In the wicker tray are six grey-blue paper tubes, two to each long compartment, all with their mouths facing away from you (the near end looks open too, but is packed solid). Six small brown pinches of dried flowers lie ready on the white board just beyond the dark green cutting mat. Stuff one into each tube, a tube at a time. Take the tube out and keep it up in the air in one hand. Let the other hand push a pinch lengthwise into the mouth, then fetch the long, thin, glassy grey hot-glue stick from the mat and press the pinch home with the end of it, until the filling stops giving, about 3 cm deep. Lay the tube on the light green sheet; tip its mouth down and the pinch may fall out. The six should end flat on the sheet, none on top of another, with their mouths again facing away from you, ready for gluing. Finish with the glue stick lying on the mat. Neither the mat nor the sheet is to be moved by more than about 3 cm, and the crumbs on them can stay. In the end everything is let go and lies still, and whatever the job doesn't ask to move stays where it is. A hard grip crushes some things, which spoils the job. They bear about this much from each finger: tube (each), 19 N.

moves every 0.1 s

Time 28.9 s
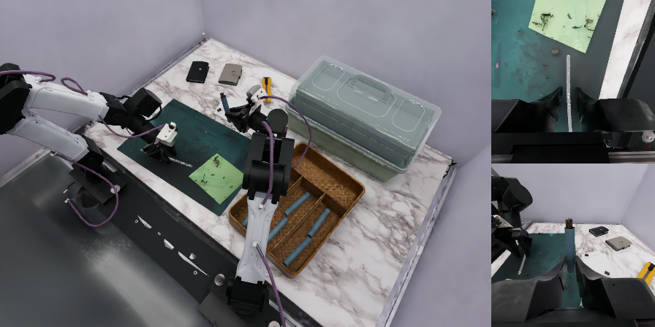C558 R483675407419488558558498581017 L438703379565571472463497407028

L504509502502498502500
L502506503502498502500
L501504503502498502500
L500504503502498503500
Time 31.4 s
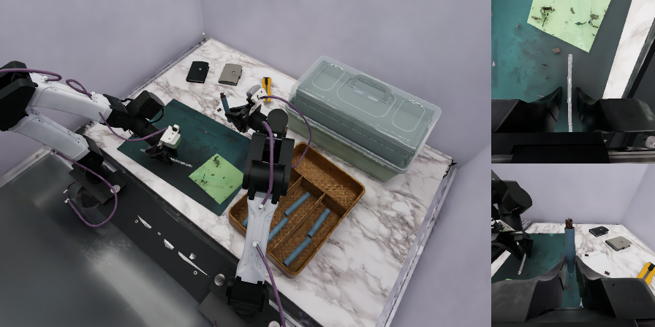C558 R483675407419488558558498581017 L439706380564573475465498406028

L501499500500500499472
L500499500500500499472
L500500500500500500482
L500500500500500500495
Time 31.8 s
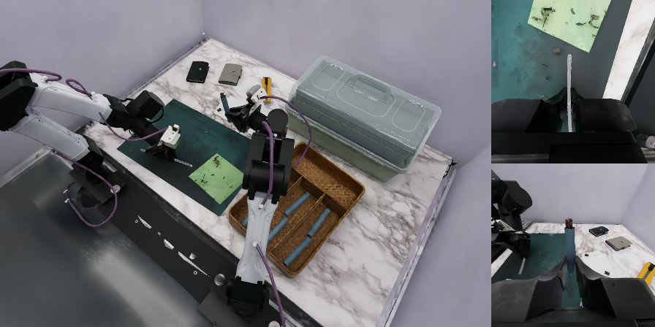C558 R483675407419488558558498581017 L439706380564573475465498406006

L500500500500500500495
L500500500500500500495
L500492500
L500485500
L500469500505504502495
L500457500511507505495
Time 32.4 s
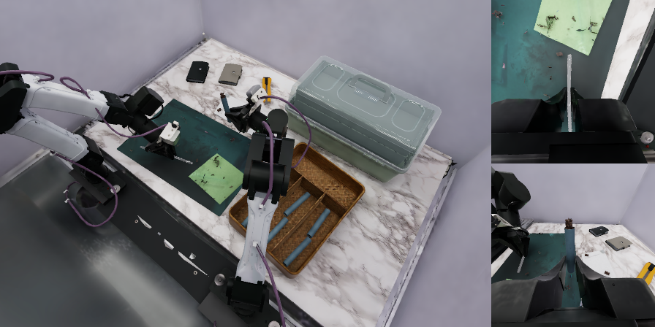C558 R483675407419488558558498581017 L440700380565572476464501407006

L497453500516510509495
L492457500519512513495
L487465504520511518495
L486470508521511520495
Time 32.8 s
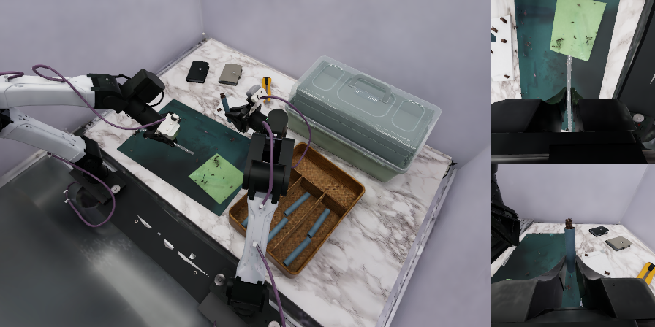C558 R483675407419488558558498581017 L444682380559578482453515413006

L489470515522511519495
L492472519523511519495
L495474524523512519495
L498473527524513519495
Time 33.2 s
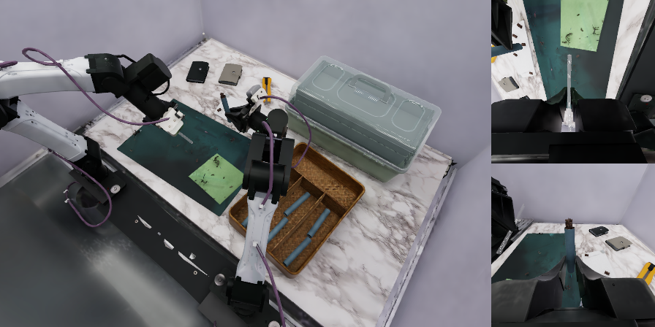C558 R483675407419488558558498581017 L446670385548587493442526423006

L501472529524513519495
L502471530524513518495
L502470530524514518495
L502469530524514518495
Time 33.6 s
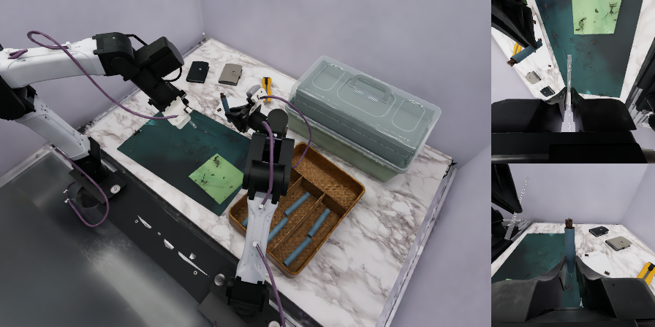C558 R483675407419488558558498581017 L452658393539592507430534437006

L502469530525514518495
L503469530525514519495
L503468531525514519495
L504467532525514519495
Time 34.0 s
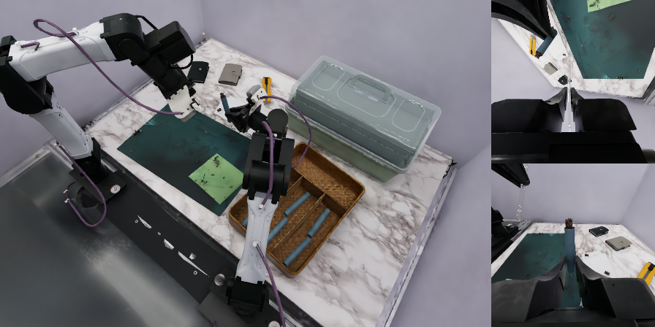C558 R483675407419488558558498581017 L457647400531592523420538454006

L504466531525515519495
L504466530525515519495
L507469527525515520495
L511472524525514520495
